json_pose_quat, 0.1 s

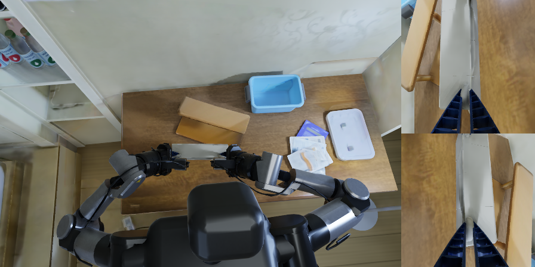R 324 -88 189, 41 45 -79, 90 -9 42, 9. L 341 98 189, 32 -54 -78, -90 8 -42, 9. Camera 61 15 1290, 32 -2 -95, -9 -100 -1
{"right": {"position": [0.324, -0.088, 0.189], "rotation": [0.013, -0.664, -0.674, -0.324], "gripper": 0.009}, "left": {"position": [0.341, 0.098, 0.189], "rotation": [0.050, 0.593, -0.733, 0.329], "gripper": 0.009}}

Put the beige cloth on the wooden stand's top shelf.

{"right": {"position": [0.363, -0.103, 0.222], "rotation": [-0.039, -0.699, -0.624, -0.347], "gripper": 0.000}, "left": {"position": [0.410, 0.077, 0.222], "rotation": [0.050, 0.521, -0.778, 0.346], "gripper": 0.000}}
